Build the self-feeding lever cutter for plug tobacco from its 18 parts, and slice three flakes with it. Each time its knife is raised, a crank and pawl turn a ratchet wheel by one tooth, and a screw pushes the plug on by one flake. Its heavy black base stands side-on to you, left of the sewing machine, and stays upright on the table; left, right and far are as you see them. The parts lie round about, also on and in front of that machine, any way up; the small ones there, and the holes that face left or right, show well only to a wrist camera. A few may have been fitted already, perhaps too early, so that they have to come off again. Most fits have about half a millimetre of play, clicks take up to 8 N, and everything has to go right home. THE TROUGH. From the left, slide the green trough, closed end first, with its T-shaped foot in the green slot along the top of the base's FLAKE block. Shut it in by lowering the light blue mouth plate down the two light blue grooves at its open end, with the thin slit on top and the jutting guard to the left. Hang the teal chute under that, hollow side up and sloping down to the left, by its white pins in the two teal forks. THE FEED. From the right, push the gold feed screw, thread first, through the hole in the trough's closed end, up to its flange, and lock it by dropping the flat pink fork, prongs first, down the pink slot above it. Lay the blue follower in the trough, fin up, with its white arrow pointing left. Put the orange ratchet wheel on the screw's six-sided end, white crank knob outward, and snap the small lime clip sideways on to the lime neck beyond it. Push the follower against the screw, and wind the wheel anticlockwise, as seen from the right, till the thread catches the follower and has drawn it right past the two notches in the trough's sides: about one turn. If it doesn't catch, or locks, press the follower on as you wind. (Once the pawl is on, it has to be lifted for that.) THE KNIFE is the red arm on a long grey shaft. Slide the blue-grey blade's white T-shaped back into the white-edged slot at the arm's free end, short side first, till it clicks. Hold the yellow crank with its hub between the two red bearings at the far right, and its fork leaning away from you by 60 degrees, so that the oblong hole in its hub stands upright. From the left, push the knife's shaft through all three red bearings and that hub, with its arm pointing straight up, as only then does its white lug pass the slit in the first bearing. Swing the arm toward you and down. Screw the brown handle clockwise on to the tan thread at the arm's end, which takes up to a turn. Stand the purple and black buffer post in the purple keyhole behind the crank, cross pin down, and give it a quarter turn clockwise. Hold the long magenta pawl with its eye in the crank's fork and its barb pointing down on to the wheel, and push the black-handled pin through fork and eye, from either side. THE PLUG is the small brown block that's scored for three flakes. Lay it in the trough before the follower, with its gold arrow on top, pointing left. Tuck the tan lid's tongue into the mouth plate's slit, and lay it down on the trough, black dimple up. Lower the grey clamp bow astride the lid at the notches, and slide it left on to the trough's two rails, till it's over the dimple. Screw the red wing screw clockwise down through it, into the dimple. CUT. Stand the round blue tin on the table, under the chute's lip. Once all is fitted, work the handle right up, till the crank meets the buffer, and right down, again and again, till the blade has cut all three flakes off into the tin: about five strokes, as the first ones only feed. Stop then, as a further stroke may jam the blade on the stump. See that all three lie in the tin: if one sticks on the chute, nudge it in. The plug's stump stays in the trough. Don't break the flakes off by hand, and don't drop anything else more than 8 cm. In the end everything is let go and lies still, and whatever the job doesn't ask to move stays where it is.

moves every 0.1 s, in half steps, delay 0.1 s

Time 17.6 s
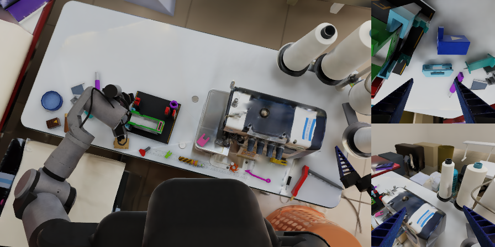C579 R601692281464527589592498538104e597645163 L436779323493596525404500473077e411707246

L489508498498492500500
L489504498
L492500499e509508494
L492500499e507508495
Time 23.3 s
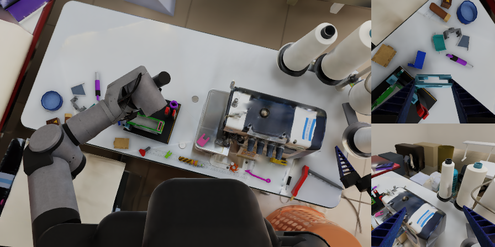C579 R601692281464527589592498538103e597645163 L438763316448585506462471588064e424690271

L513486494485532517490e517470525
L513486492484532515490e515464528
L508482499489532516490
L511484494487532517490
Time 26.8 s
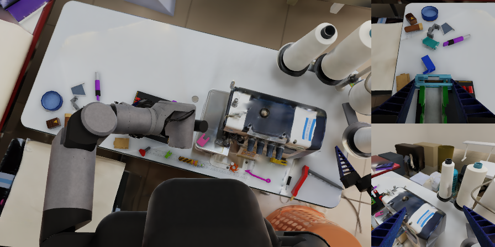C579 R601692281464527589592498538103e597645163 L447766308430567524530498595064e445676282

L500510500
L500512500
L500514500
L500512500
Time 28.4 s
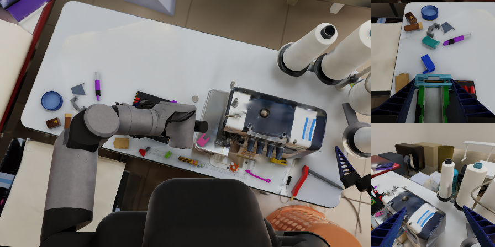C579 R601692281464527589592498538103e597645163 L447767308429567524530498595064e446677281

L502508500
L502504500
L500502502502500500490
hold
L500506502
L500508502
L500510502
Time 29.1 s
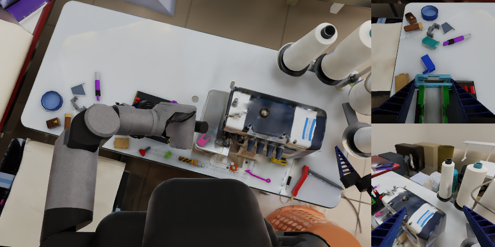C579 R601692281464527589592498538103e597645163 L447767308429566524530497595064e447677281

L500510502
L502510502
L502510502
L500510502
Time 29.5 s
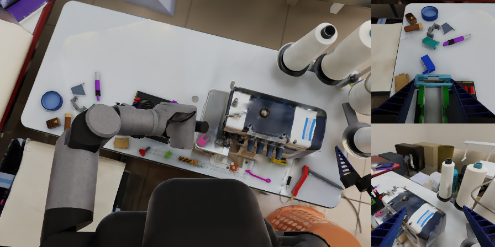C579 R601692281464527589592498538103e597645163 L447767308429566524530497595064e447677281

L500510502
L502510502
L502510502
L502508500
L502508500
L500508502
L500508502
L502510500
L502510500
L500498502
L500488502
L500478502
L500470502
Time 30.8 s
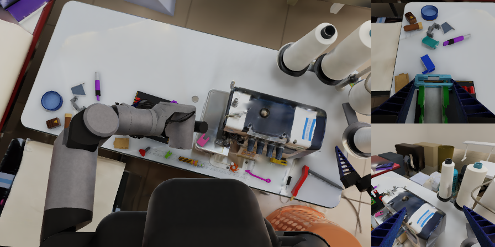C579 R601692281464527589592498538103e597645163 L447765308430567524530497595064e446676281

L500472502500500502490
L498472502
L494474503
L489476506
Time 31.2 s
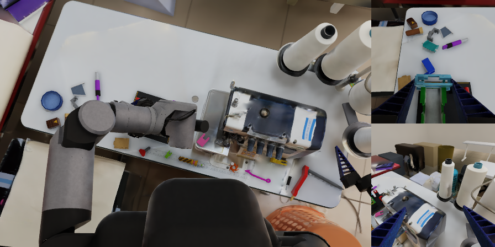C579 R601692281464527589592498538103e597645163 L447761308429566524531498595064e445673282

L489486504
L491492504e505486503
L493494503e509490502
L493496503
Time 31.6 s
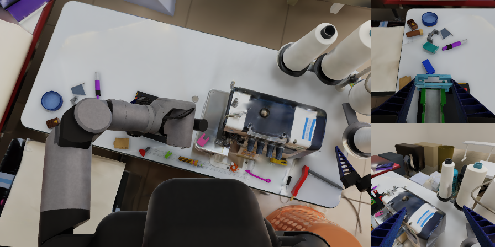C579 R601692281464527589592498538103e597645163 L446759309429566524531497595064e444671283

L496498503
hold
hold
hold
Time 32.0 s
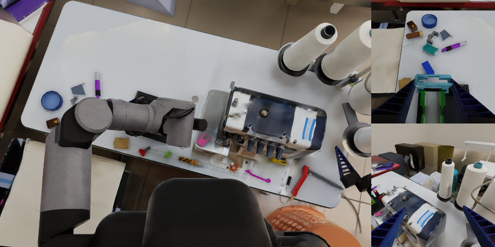C579 R601692281464527589592498538103e597645163 L446759309429566525530497595064e444670283

L504502499502500502490
L509504496504500501490
L509508496
L504510497
L502514498
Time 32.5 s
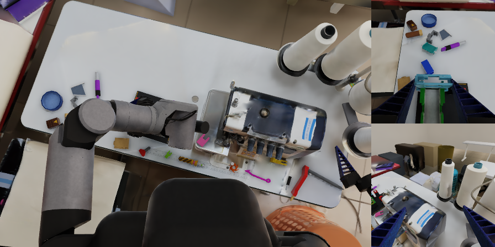C579 R601692281464527589592498538103e597645163 L447759309429565526530496595064e446672283

L500518498
L500522500
L500522502
L500522502
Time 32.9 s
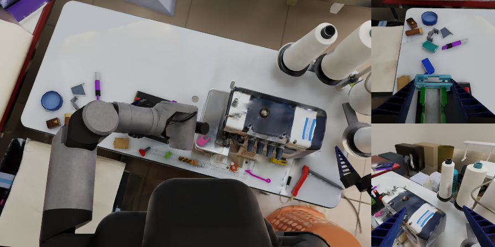C579 R601692281464527589592498538103e597645163 L447763308429565525530496595064e447674282

L500518502
L500514502
L500508502
L500508502
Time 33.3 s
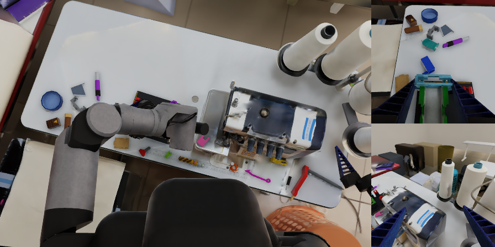C579 R601692281464527589592498538103e597645163 L447766308429565525530496595064e448676282

L502510502
L502514502
L500514502
L500512502
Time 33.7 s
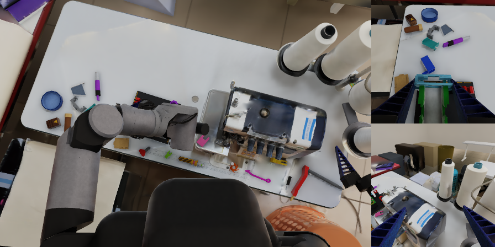C579 R601692281464527589592498538103e597645163 L447767308428565525530496595064e448677281

L502510502e495514495
L502508502e495512495
L502508500
L502508502
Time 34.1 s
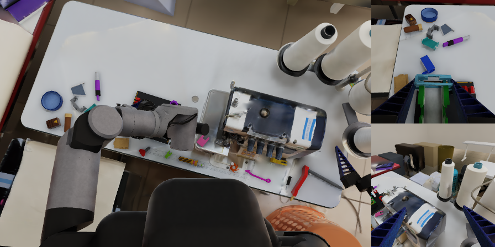C579 R601692281464527589592498538103e597645163 L447767308428564526530496595064e448678281

L502508502
L502508502
L502508502
L502506502
L502506502
L502508502
L502508502
L502506502
L502506502
L500504502502500500490
L500500502
L500502502502500502490
L500506502
L500508502
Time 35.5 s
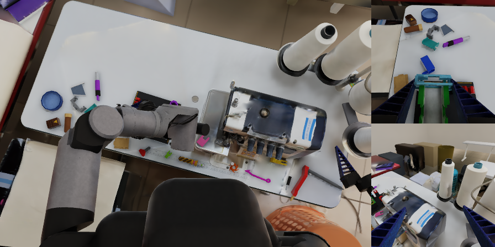C579 R601692281464527589592498538103e597645163 L447767308427563526530496595064e448678280

L500512502
L500510502
L500510502
L500510502
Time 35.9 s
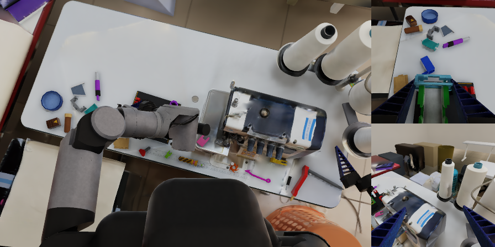C579 R601692281464527589592498538103e597645163 L447767308427563526530496595064e449678280

L500510502
L500510502
L500510502
L500510502
L500510502
L500510502
L500510502
L500510502
L500510502
L500510502
L500498502500500500490
L500488502
L500478502
L498472502
L498472502
L498470502
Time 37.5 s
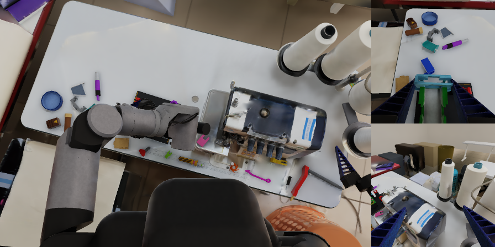C579 R601692281464527589592498538103e597645163 L447764308427563526530496595064e448676281

L493472503
L489476504
L489484504
L491490504e505488503
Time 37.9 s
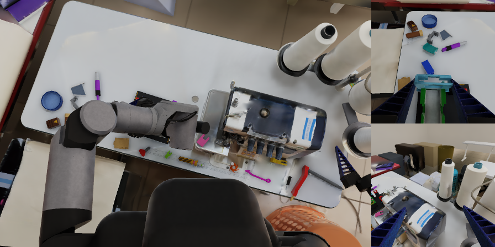C579 R601692281464527589592498538103e597645163 L446759309427564526530496595064e446673282

L494496501e507492503
hold
hold
hold
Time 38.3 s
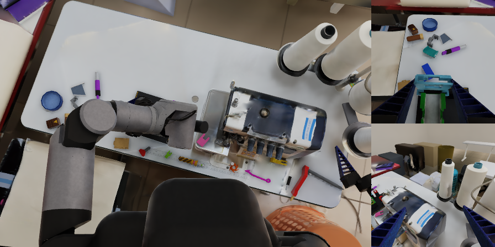C579 R601692281464527589592498538103e597645163 L445758309426563526530496595064e446672283

L508502499503498504490
L512504498503498507490
L507508497501498506490
L502510498
L500512498
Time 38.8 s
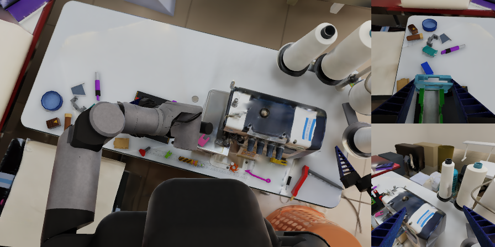C579 R601692281464527589592498538103e597645163 L447759309424560526529495596064e450674282

L500516498
L500522500
L502528500
L502522502
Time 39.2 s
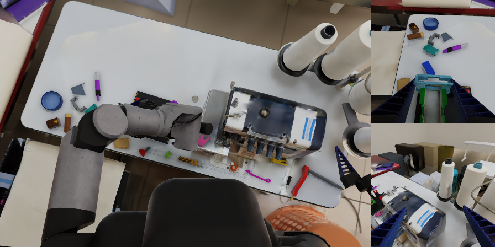C579 R601692281464527589592498538103e597645163 L447763308424560525528496596064e451676281

L502520502
L502516502
L502510502
L502510502
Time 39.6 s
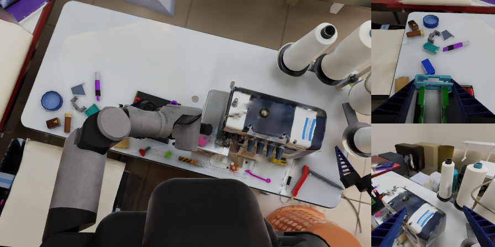C579 R601692281464527589592498538103e597645163 L447765308424559525528496596064e452678280

L502512502
L502514502
L502516502
L502516502e493518493
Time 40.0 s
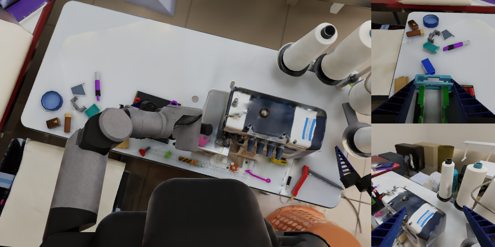C579 R601692281464527589592498538103e597645163 L447766308423559525528496596064e452680279

L502514502e491516496
L502510500
L502506502
L502506502
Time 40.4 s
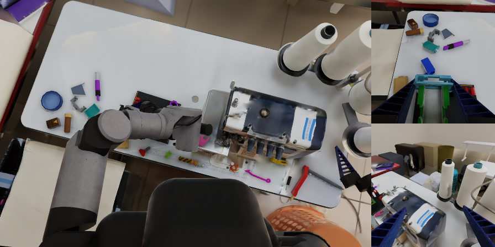C579 R601692281464527589592498538103e597645163 L447767308423559525529496596064e452681279

L502508502
L502508502
L502506502
L502506502
L502506502
L502506502
L502506502
L502506502
L502506502
L502504502502500500490
L502502502505500503490
L502506502
L500510502
L500510502
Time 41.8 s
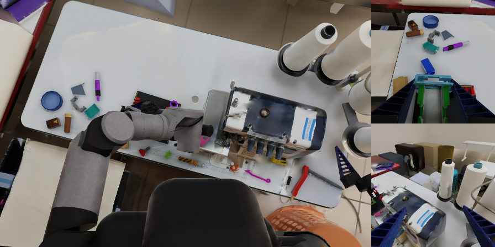C579 R601692281464527589592498538103e597645163 L447767308422557526528495596064e453682278

L502508502
L502508502
L502508502
L502508502
L502508502
L502508502
L502508502
L502508502
L502508502
L502508502
L502508502
L502508502
L502504502500500498514
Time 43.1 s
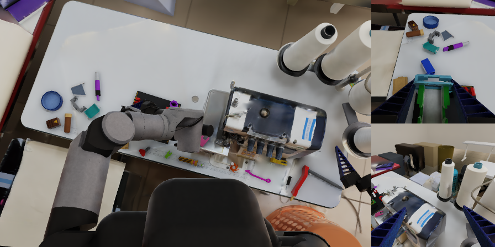C579 R601692281464527589592498538103e597645163 L447767308422557526528495596064e454682278

L500500500500500500512
L500500500500500500510
hold
hold
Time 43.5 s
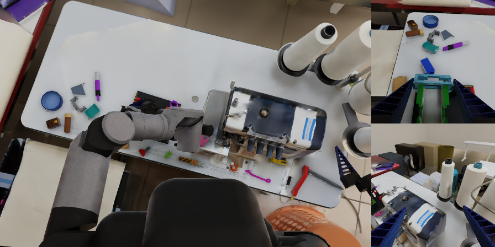C579 R601692281464527589592498538103e597645163 L447767309422557526528495596074e454682278

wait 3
L515486493
L532472488
L529456495
L512444500497502496500
L480472512488504488488
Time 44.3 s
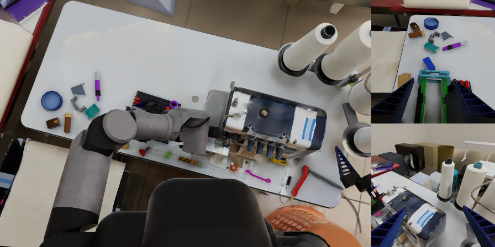C579 R601692281464527589592498538103e597645163 L451759307422557526529496596074e452678280

L459510522480508477488
L448528524477508474492e413460514
L453530521475510476500e420468505
L453528523477514476500
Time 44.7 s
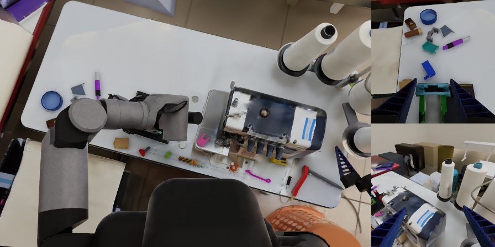C579 R601692281464527589592498538103e597645163 L442763312434573520536507593063e437671282

L455532519479512473500
L456530516479512475500
L456530514479514475500
L452530517483514473500e425502471
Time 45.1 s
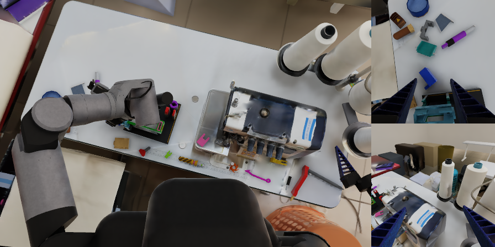C579 R601692281464527589592498538103e597645163 L433769315451586513548514586063e422667280

L450528515485512472500e429506468
L451528511485514472500
L451526511487514472500
L451524509491512473500
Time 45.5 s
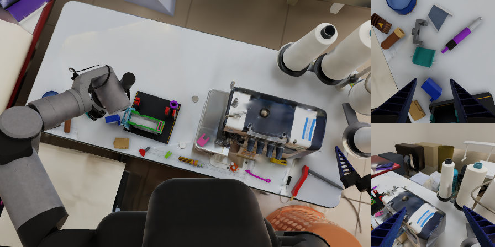C579 R601692281464527589592498538103e597645163 L423775318471595507561513578063e409667274

L457520508496510476500
L466514504497508482500
L480508504498504490500
L485506505501504492500
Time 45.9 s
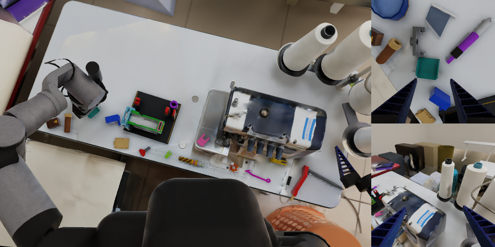C579 R601692281464527589592498538103e597645163 L416778318484599505568508573063e403668270

L486508503500506490500
L480508500501504492500
L484506501501502494500
L488504502501502494500
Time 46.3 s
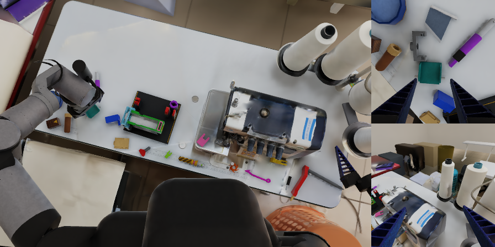C579 R601692281464527589592498538103e597645163 L414779318490599505571504570063e401669268

L491504504499502494500
L488504502499502494500
L488504502501502494500
L490504502
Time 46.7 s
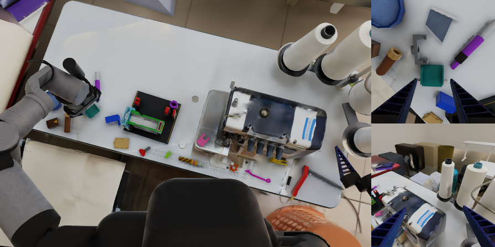C579 R601692281464527589592498538103e597645163 L412780318494600505574501568063e400670267

L492502501
L498500502
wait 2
L498512502500500498500
L498522502
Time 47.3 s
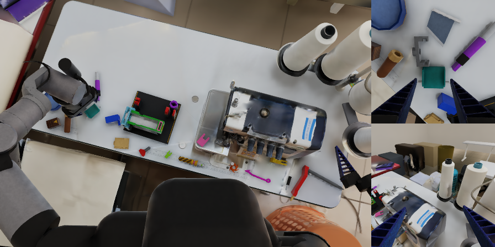C579 R601692281464527589592498538103e597645163 L411781319495600505574500568063e400671267

L498522500
L498518502
L498516502
L500514500
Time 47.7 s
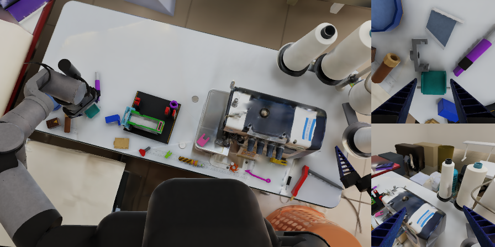C579 R601692281464527589592498538103e597645163 L411785319495600505573500568063e401673267

L500508500
L502506500
L502508502
L502510502
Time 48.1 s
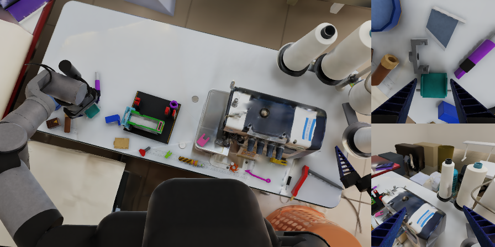C579 R601692281464527589592498538103e597645163 L411787319495600505573500568063e402675267

L500512500
L500508500
L500504500500500498460
L500500502500500498460
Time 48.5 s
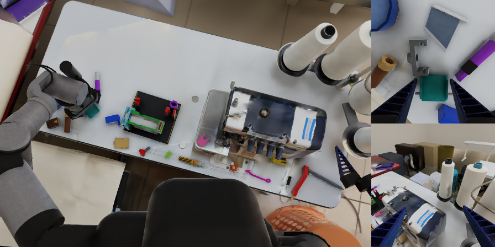C579 R601692281464527589592498538103e597645163 L411788319496600505574500568050e403676267

L500500500500500500460
L502502500500500500460
L502502500500500500460
L500500500500500500460
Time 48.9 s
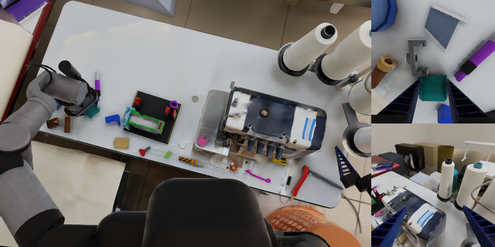C579 R601692281464527589592498538103e597645163 L411788319496600505573500568048e403676267

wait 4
L509482496498496498490
L519464492497490496490
L541458490494480491490
L558466483490472488490
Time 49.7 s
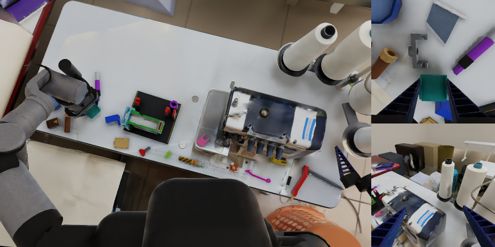C579 R601692281464527589592498538103e597645163 L413784318498600503569499573048e401674267

L566472484489470486490
L562474484491470485490
L560482485494472487490
L553490488494478489490
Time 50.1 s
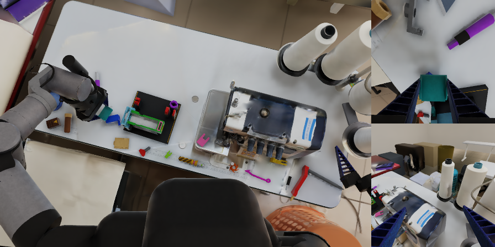C579 R601692281464527589592498538103e597645163 L427779313509600496548499588048e401671267

L545494492496482491490
L526498495499490494490
L521500494497492496490
L519500494497488496490
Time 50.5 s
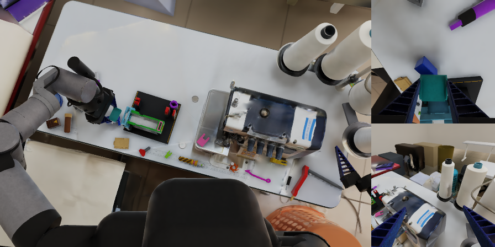C579 R601692281464527589592498538103e597645163 L433778312514599495540499591048e400671267

L523500494499490494490e497510494
L520500496499492496490
L513500495497494496490
L514498497497496496490
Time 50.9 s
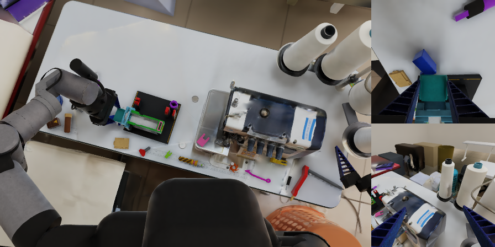C579 R601692281464527589592498538103e597645163 L438779311517598495534499594048e400673267

L509500496
L509500496500496498490
L509500496500494498490
L508500499
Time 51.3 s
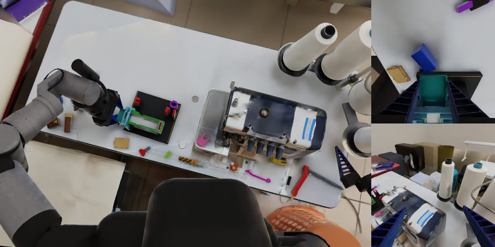C579 R601692281464527589592498538103e597645163 L440779311519598495530499595048e400673267

hold
hold
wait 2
L507502497
L513504495
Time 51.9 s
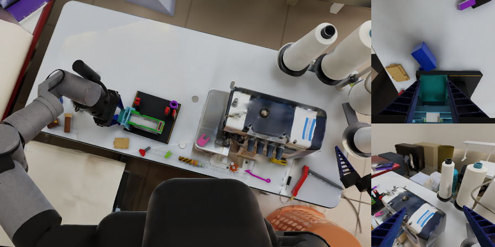C579 R601692281464527589592498538103e597645163 L441779310519598495530499596048e400673267

L511502496
L504504499
L502508500
L500512500
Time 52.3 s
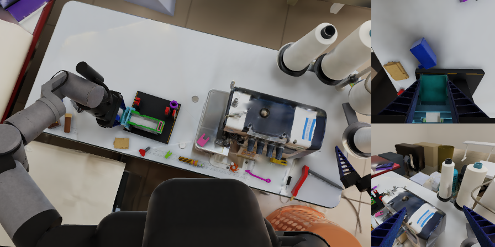C579 R601692281464527589592498538103e597645163 L442780310519598495530499595048e401674267

L500512500
L500508500
L500508500
L500510500
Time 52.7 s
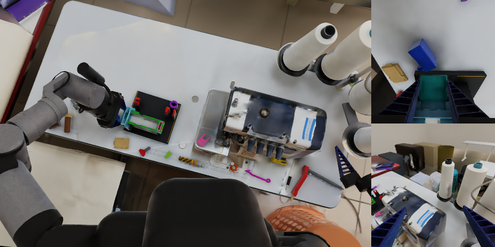C579 R601692281464527589592498538103e597645163 L443782310519598495530499595048e402675267

L500508500
L500504500
hold
hold
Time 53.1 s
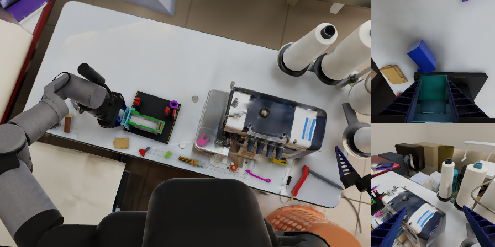C579 R601692281464527589592498538103e597645163 L443782310519598495530499595048e402675267

hold
R500500500500500500460 L500502500500498500514
R500500500500500500460 L500502500500498500513
R500500500500500500460 L500502500500500500511
R500500500500500500460
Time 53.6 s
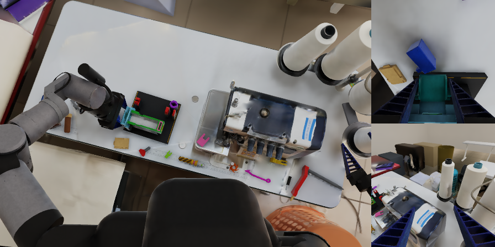C579 R601692281464527589592498538059e597645163 L443783310519598495530499596059e402676267

R500500500500500500467
R500500500500500500483
hold
hold
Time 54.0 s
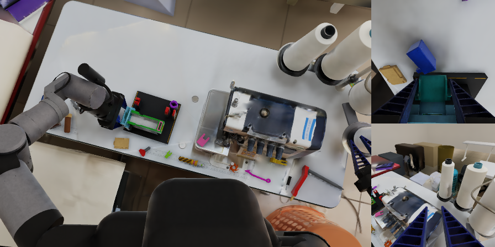C579 R601692281464527589592498538026e597645163 L443783310519598495530499595059e402676267

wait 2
R491508498500498498500 L498496500
R483518497 L498492500
R479522496499498496500 L498490500
R479520496501496496500 L501490504
